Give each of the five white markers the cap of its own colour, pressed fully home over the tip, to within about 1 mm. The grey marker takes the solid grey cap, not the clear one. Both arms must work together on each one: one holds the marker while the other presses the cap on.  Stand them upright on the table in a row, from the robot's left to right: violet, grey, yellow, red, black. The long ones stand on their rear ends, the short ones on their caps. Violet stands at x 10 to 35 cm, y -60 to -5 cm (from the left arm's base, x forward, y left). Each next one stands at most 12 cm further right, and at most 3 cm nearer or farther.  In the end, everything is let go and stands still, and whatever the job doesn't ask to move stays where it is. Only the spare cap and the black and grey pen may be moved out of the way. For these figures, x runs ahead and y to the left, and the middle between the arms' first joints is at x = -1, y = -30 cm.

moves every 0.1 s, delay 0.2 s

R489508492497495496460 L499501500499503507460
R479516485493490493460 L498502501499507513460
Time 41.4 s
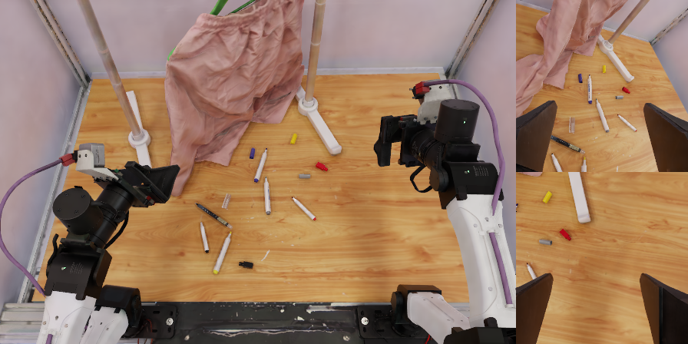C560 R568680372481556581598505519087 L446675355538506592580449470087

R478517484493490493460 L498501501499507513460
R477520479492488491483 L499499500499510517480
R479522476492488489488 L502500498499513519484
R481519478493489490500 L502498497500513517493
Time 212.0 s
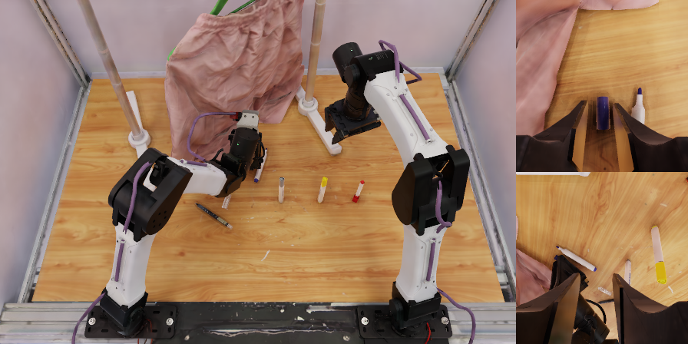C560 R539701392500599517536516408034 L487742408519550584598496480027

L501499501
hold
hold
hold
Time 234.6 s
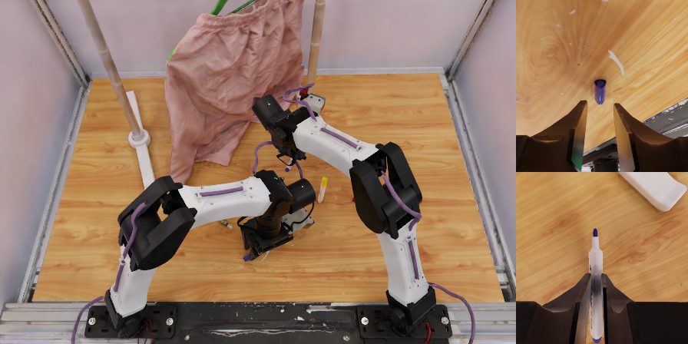C560 R519727399528579555590499456012 L488738332496600491546494411028

L500511499
L499510499
L499508499
L498507498
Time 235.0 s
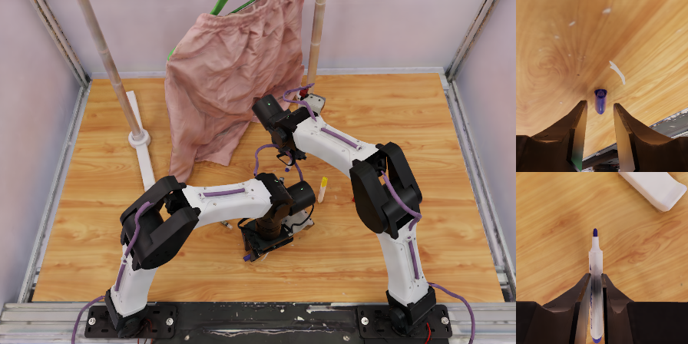C560 R519727399528579555590499456012 L488741332496600491546494411028

L499505498
L498504498
L498504498
L498504498
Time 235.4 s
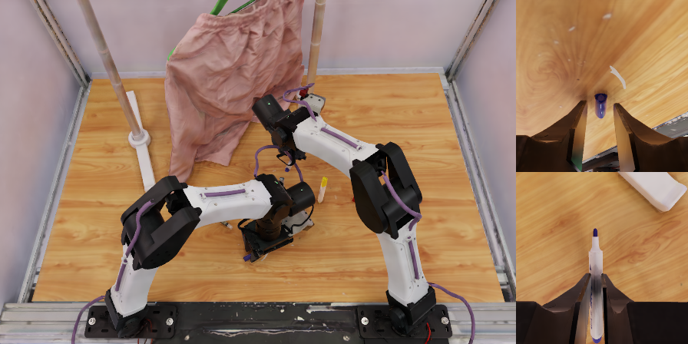C560 R519726399528579555590499456012 L488741332496600492546494411028

L498503498
L499502499
hold
hold
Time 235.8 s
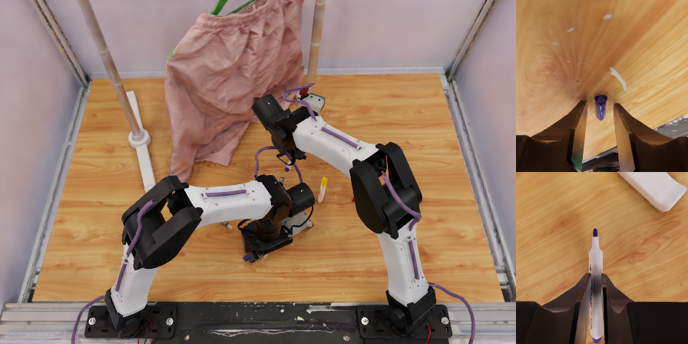C560 R519726399528579555590499456012 L487742332495599491546494411028

hold
hold
L501500499500500500472
L501500499500500500472
L501500499500500500482
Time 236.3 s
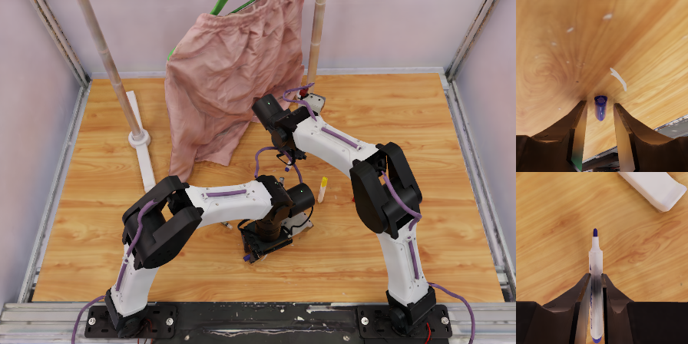C560 R519726399528579555590499456012 L487742332495599491546494411019

L500500500500499500490
L500500500500500500490
L500500500500500500490
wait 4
R496493495505494499490 L500489500502498498490
R493486491509488498490 L500479500504496496490
R498473485513484498490 L498475500507491492490
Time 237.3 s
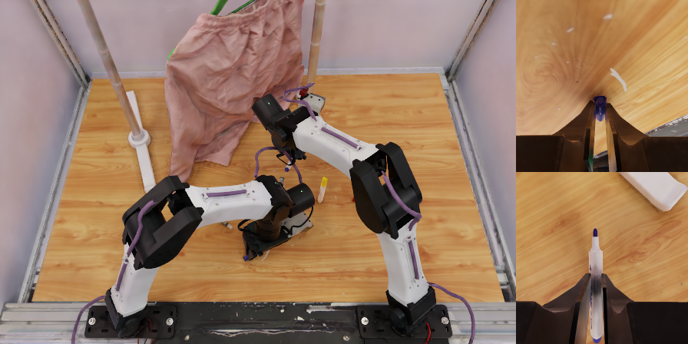C560 R519726399527579555590499456012 L487742332495599491546494412011

R501457483516481498490 L495471501511488488490
R500455492516485499490 L496474502511489488490
R504453494517486499490 L499476506513488488490
R508459492515487498490 L500479510513487488490
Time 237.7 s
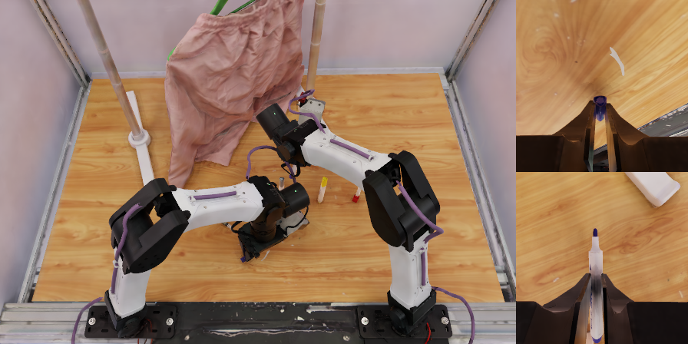C560 R521719392519574565596502470012 L485737329501600495553495415011

R512468484513487496490 L497481511513487488490
R513462481514486496490 L496477513514486487490
R510458481515486497490 L498473516515486486490
R509461481514486498490 L499474518515486486490
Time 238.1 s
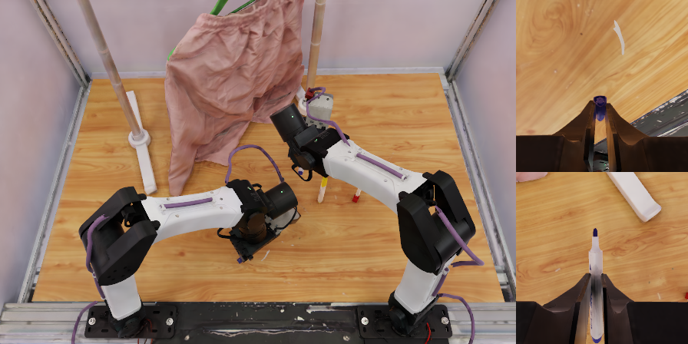C560 R525708389511566575598504482012 L483734328511599502561496421011

R506463474516484498490 L498471522515484484490
R503466468517482498490 L498468525515482483490
R494477460518481498490 L500465528516480481490
R485482459519481499490 L503463531516480480490
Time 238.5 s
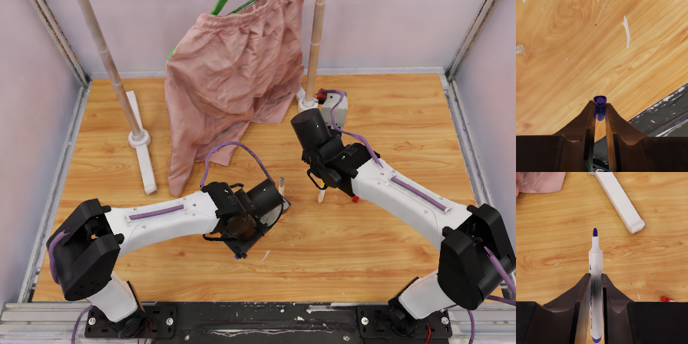C560 R529697381502555584600504495012 L482727330522597514569495428011

R483491472515486499490 L504472526513484484490
R480503476514490499490 L506474526512485486490
R478509479514493500490 L507476526511485486490
R476515475514493500490 L507475527511485486490
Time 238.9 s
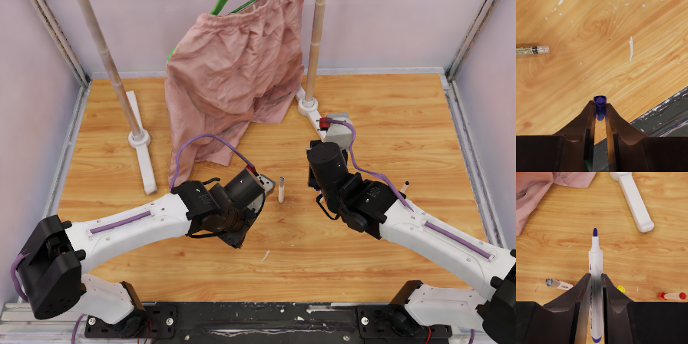C560 R526692369486543589599504514012 L482720335532591527578490439011

R475515475514493502490 L509472529512485484490
R475512479515496504490 L511470531513484483490
R476513481514497505490 L512471530512485483490
R475516480513498505490 L513471531512484481490
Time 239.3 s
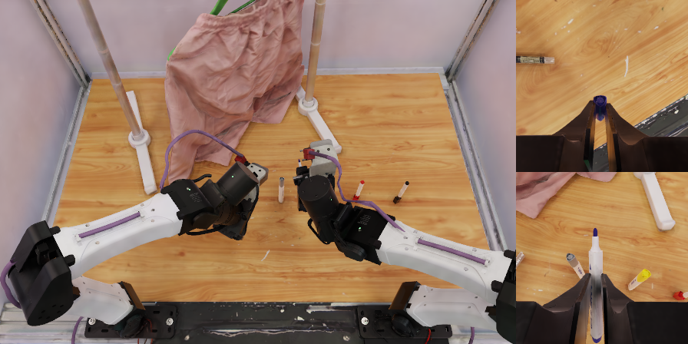C560 R518700359477535591597500525012 L485716339538585535583485447011

R475521481512498505490 L514470532513483480490
R480519484511499505490 L513472529512484482490
R480520483511499506490 L515471529513484480490
R481516484511499507490 L515470529513483478490
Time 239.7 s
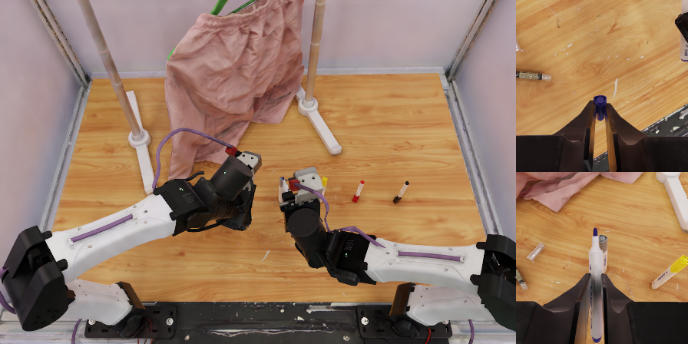C560 R509707352470527592595498531012 L488712344544578545587476456011

R485512486509499507490 L513473526512485480490
R489511486508499506490 L512473524511485480490
R493506488508500507490 L511473522511486480490
R494508487507500506490 L509475519511486481490
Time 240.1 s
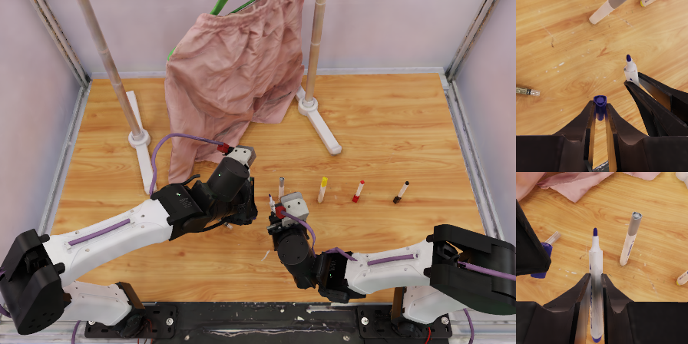C560 R503713347466520592594498535012 L491710347548570553587467464011

R497510488506500504490 L508475517511488483490
R501506489505500505490 L508476514510489485490
R503503490505500505490 L507478512510491486490
R505504490504500504490 L507481508509492488490
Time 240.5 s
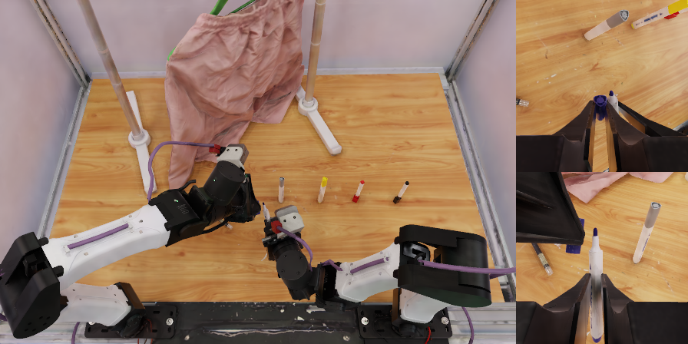C560 R500716343464514592593499536012 L493710350550563560586459472011

R505505490504499503490 L506483506509493489490
R505505490504499502490 L506482506509493489490
R504505489504498502490 L506483506509494489490
R503503490503498502490 L505481508508494490490
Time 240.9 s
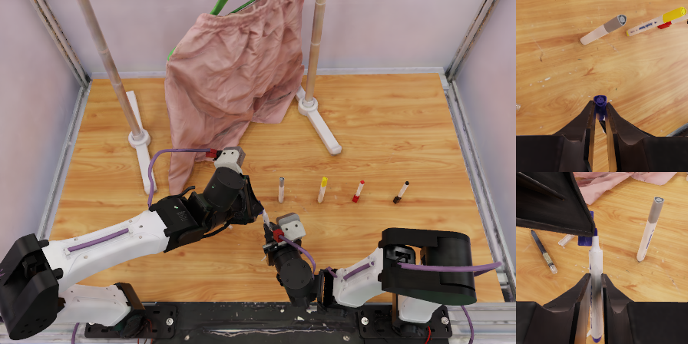C560 R500718341464510593593501537012 L494711349551559562585455474011

R503501492502498502490 L505479510508494491490
R503500494502498502490 L504478511508495492490
R502501494501497502490 L503479511508495493490
R501502494501497501490 L502480511508495494490
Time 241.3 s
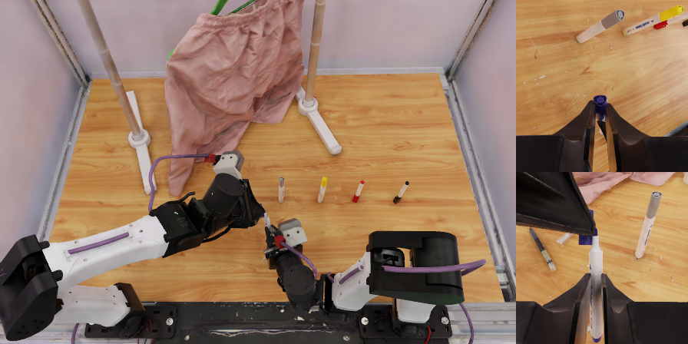C560 R501718340465508593594500535012 L494711348552558563584452475011

R501502494501497501490 L502481511508495494490
R500502494501497500490 L502482509507496494490
R501503497 L503487506505498495490
R502502500 L502493502502499498490
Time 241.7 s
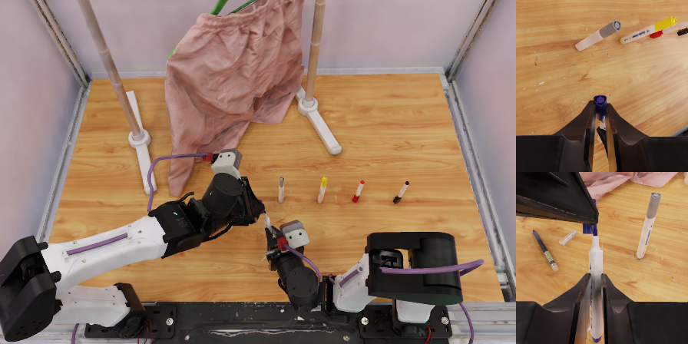C560 R501718339463506593593502537012 L495708350551553568583451475011

R501502501
R501502501 L500503498
R501502501 L500503498
R502502501 L500503499
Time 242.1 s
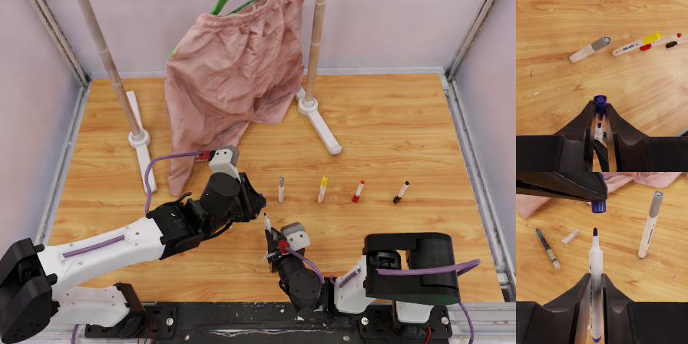C560 R501718338462506592592502538012 L495706351552549570582449475011

R502502501 L500503499
R501501501 L500503499
L500503499
L500502499
L500502499
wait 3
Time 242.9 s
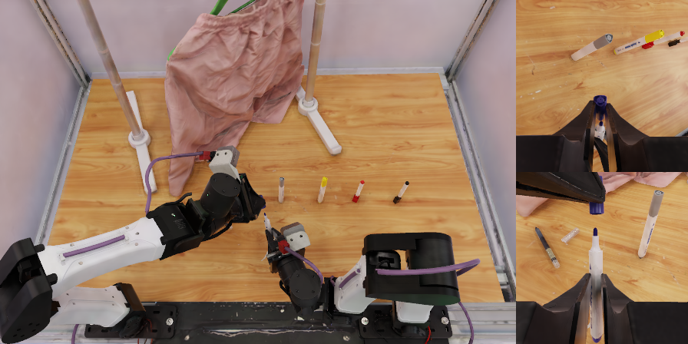C560 R501718338462506592592501538012 L495707351551550570583450476011

L502497500
L502497500
L502497500
L501498500
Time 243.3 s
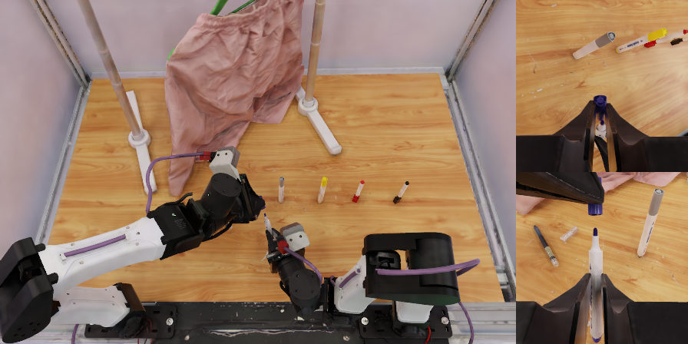C560 R501719338462507592592500538012 L495707351551551570583450476011

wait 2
L502499498503502500490
L503500495505504500490
L503502494505504500490
L502504494505503500490
L499506496504502501490
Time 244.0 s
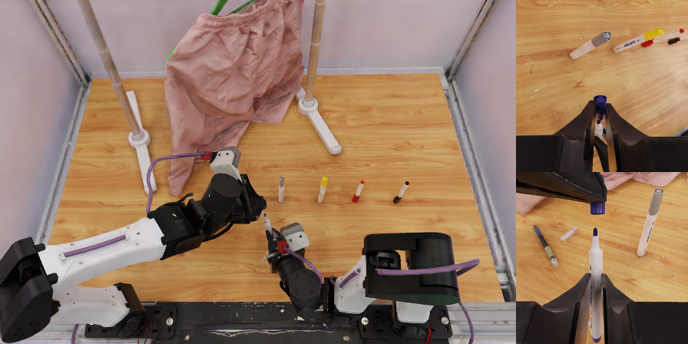C560 R501719338462507592592500538012 L496706350553549569582450473011

L497504498503501501490
L496502501503501501490
L495503501503500501490
L495503501503500501490
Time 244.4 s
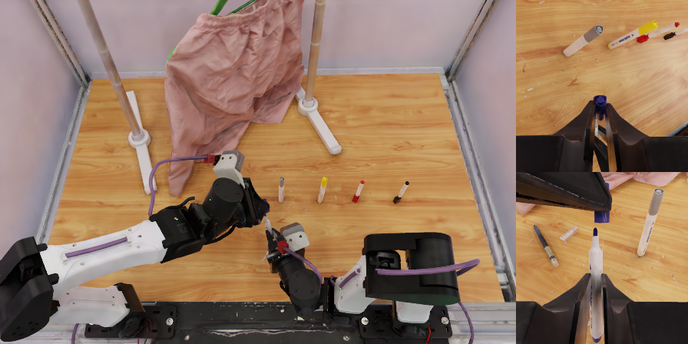C560 R501719338462507592592500538012 L497707349554549569582450472011

L495503501503500501490
L496502501
L497499502
L498498502
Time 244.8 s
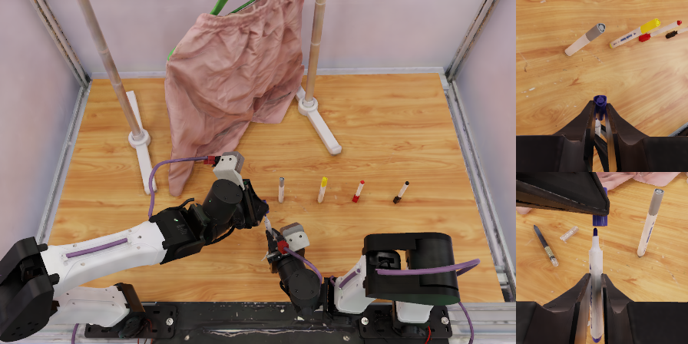C560 R501719338462507592592500538012 L497708348554549569582451471011

L498499502
hold
hold
hold
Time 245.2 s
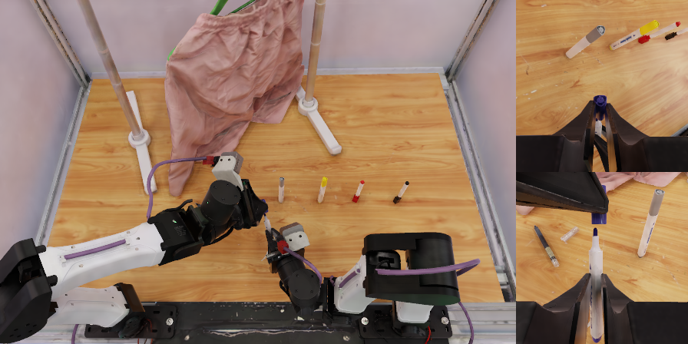C560 R501719338462507592592500538012 L496707349554547570582451470011

hold
L500502499501502499490
L499503498502504498490
L500504497502504498490
L503501496501504498490
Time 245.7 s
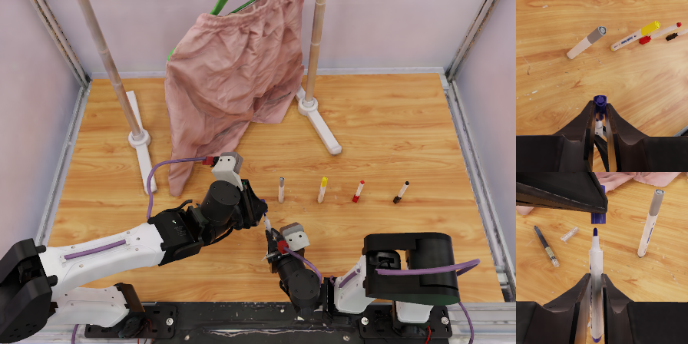C560 R501719338462507592592500538012 L496709349554547570582452469011

L505499497500503498490
L505500496500503498490
L504501496
L504501496
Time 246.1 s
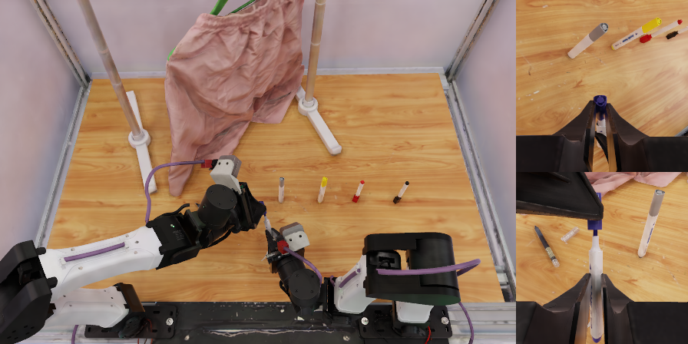C560 R501718338462507592592500538012 L496709348555545570581451468011

L503500497
L503500496
L503500497
L503500497
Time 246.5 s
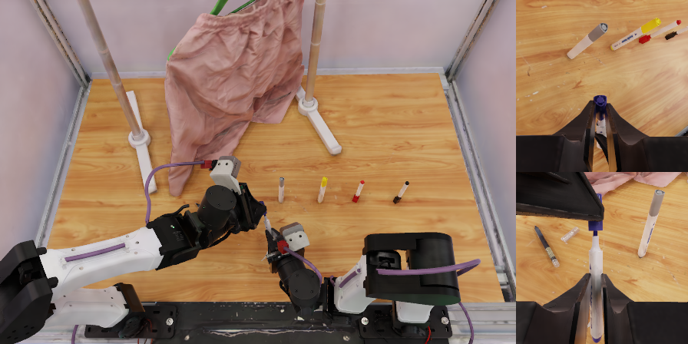C560 R501718338462507592592500538012 L496709348556544570581451467011

L502500498
L502500498
hold
hold
hold
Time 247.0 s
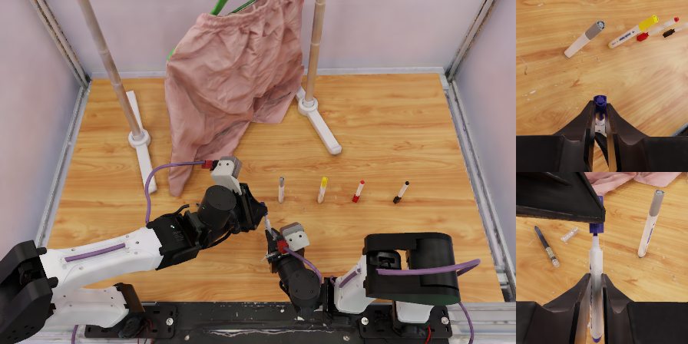C560 R501718338462507592592500538012 L496709348557545569580450466011

hold
L501502498500501499490
L502504496501503497490
L502506495501503497490
L503505494501503498490
